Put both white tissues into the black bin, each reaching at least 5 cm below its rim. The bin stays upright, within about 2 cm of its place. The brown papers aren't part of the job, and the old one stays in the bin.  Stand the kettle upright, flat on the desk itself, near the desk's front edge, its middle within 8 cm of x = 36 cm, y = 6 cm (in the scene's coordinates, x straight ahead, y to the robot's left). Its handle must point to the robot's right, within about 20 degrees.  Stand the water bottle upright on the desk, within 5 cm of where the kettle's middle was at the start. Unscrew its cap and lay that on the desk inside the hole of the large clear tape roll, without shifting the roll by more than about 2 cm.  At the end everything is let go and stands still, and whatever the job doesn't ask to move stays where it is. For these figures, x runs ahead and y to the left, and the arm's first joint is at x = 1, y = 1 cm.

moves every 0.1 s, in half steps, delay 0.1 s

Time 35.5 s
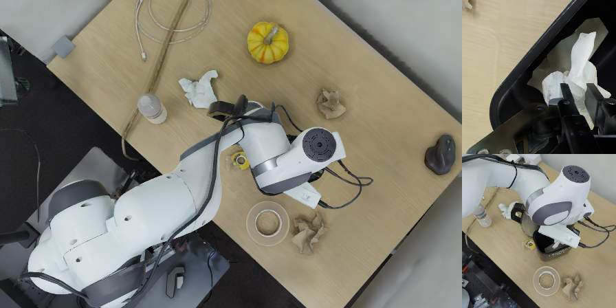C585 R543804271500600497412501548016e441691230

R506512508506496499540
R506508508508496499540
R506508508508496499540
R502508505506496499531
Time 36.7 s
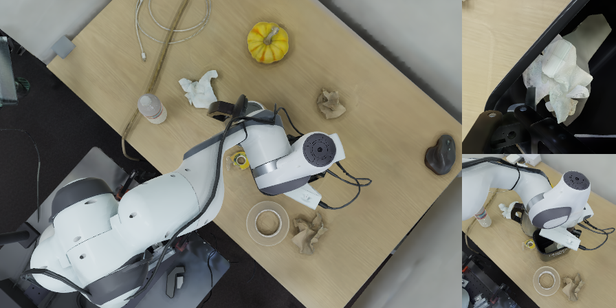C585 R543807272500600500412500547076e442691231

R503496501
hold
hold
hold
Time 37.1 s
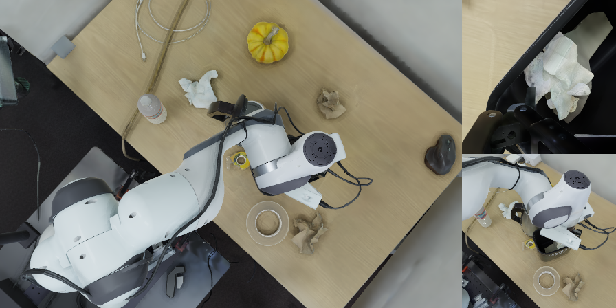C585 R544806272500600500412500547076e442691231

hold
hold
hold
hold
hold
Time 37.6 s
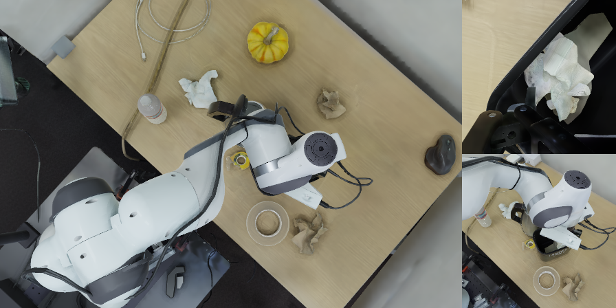C585 R544806272499600500412500547076e442692231

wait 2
R500482500
R500466500
R498418501
R496376500
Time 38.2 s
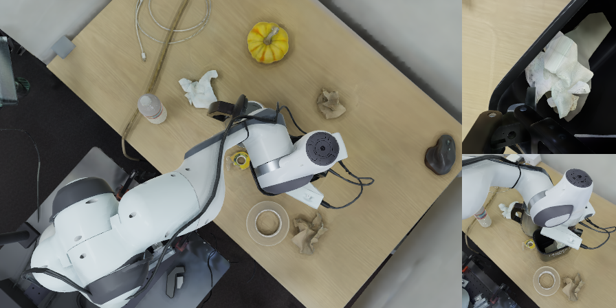C585 R544804272499600500412499547076e442691231

R471350504503512497500
R445338505504524494500
R395376514508550488500
R353418524511568486500
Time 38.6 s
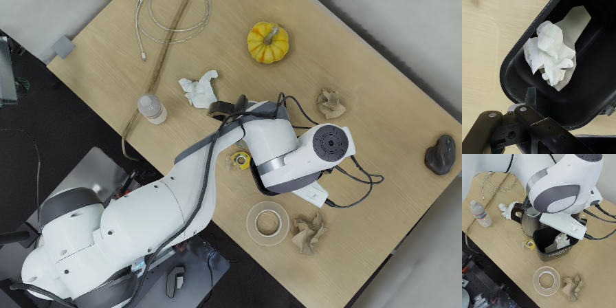C585 R543785274499600502415498552076e436688225

R319466530512582484500
R300498532513586479500
R296510529513588475500
R297512527514588472500
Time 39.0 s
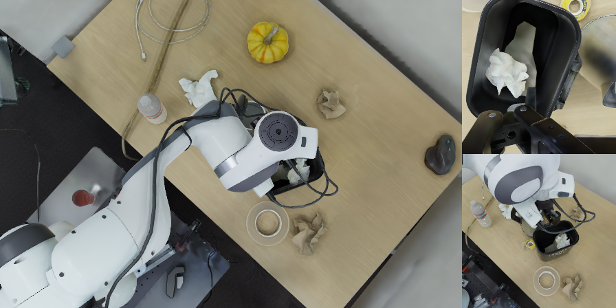C585 R521778281506600505443500582076e421684211

R317512531510590469500
R375508514508566473500
R394510518505568472500
R438510508503550477500
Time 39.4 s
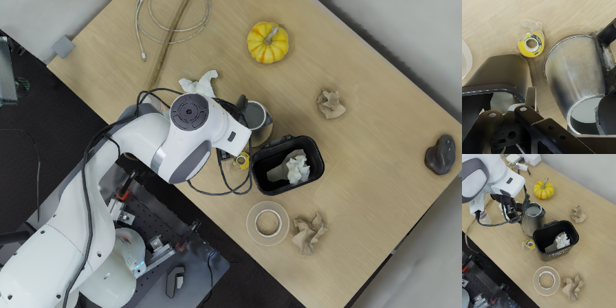C585 R494779289517598503480500598076e406685201

R466518541502558475492
R489526573499566474492
R521532591498562475487
R550538607497550479494
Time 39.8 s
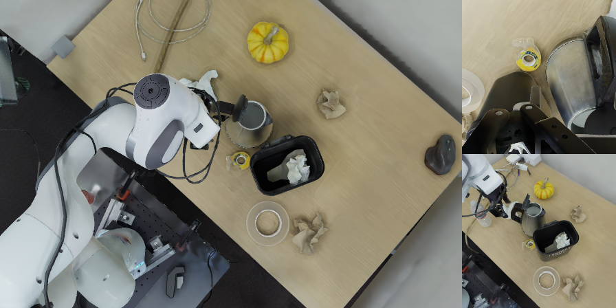C585 R486781296527596497511500599069e403685204

R561534589497534488494
R561528569497524493500
R546516539498516495500
R528502518499510492500
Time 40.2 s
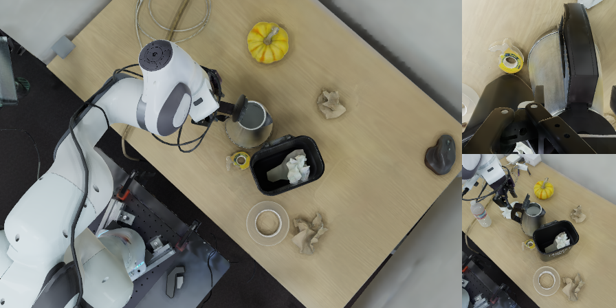C585 R492787308530595491527501596063e412684218

R511492506499506492500
R504488498498504490500
R503488497498502490500
R503490497500502489500
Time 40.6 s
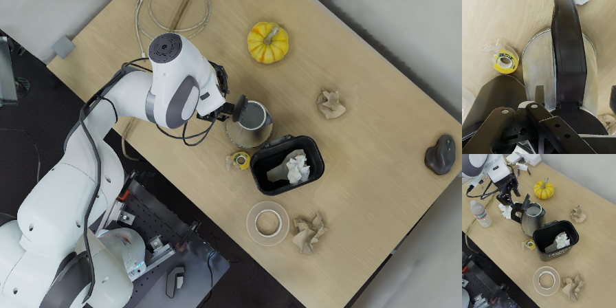C585 R494787310529595490530501595062e416684221

R502492495500502491500
R502492495
R501494493
R499496494
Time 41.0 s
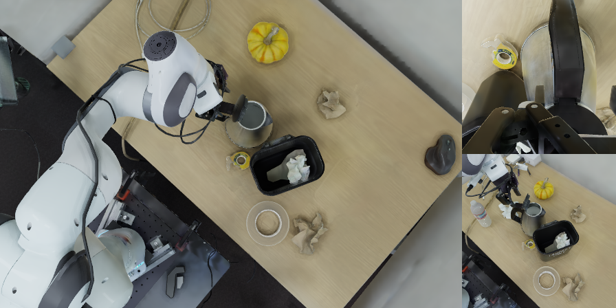C585 R495787311532594489531500595062e415684221

R498498495
R496502495
R496504495
R497504497
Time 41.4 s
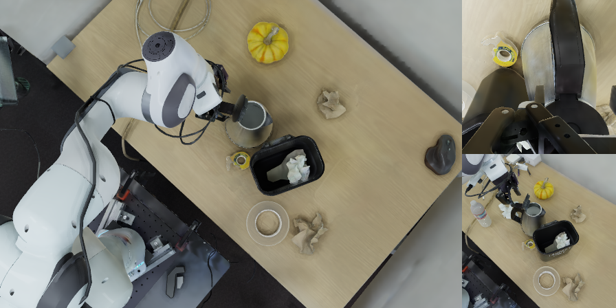C585 R495786310533594489531500595062e415684221

hold
hold
hold
hold
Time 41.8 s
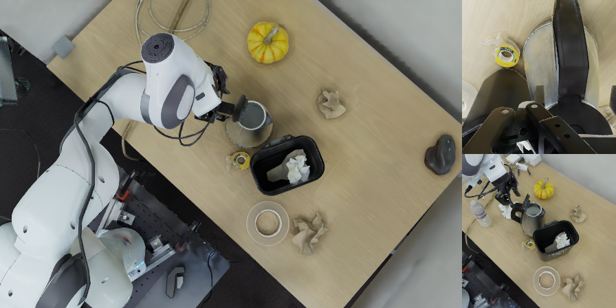C585 R494786310533594489531500595062e414684220

hold
hold
hold
R507520497501498502500
R513540494499494503500
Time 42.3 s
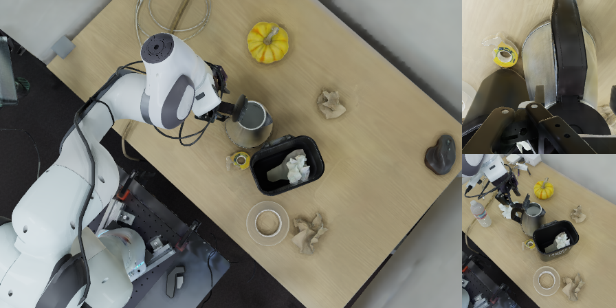C585 R494786310533594490530500595062e414684220

R521560493499494503500
R527574492498494501500
R529574496
R527570501
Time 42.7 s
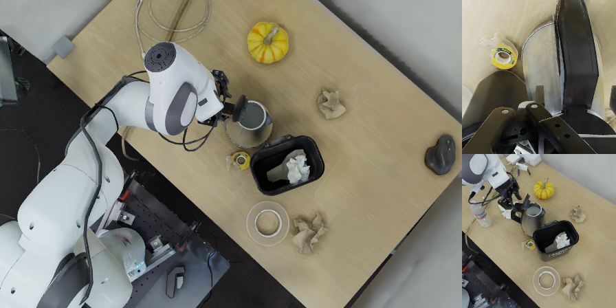C585 R497794308535593491528499596062e416684221

R519550504
R515530509
R510516509
R510508509
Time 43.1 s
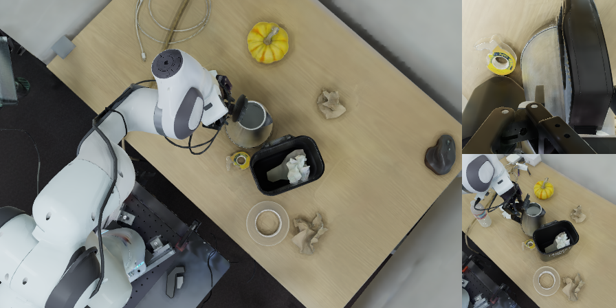C585 R498799307534594491527500596062e419685223

R510506509
R510506509
R510506509
R509506509
R507506510
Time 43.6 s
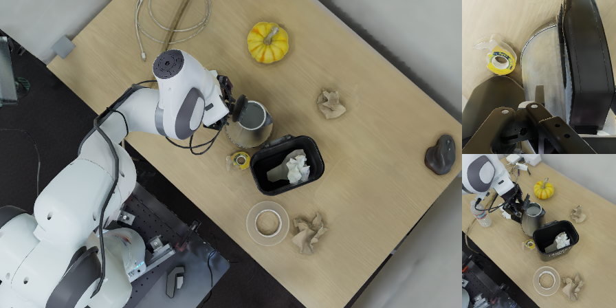C585 R498799307534594491528500596062e419685224

R504504509
R501502506
hold
R496498500
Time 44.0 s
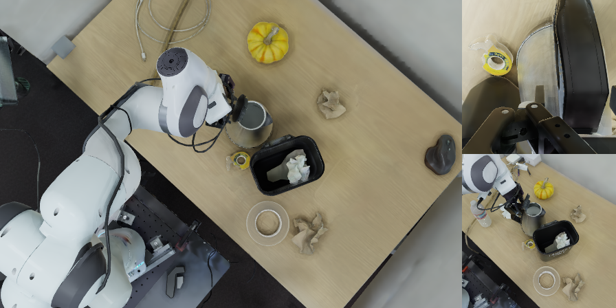C585 R499800308533594491528500596062e421685225

R497496497
R496496495
R498496495
R498496495
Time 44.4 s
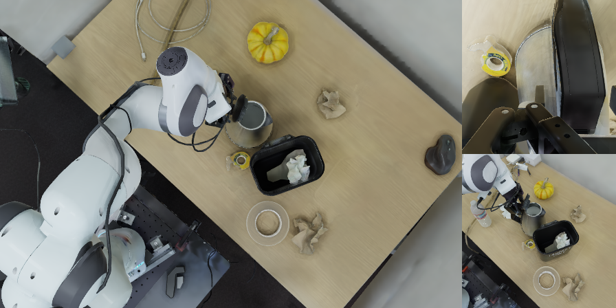C585 R499800309533594491527500596062e421685225

R498496495
R498496495
R498496495
R498496495500500500460
R498496495500500500460
R498496495500500500460
R498496495500500500460
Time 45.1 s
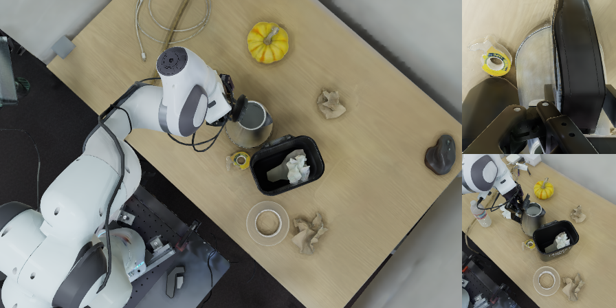C585 R499800309533594491528500596041e421685225

R497498497500500500467
R497498497500500500471
R497498497500500500471
R497498497500500500471
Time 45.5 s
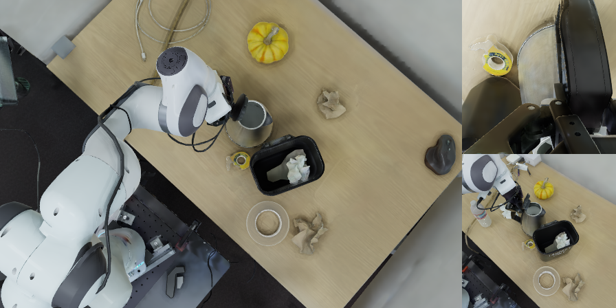C585 R499800308533594490528500596030e421685225

hold
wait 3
R499482503
R499464507
R498430514501498502490
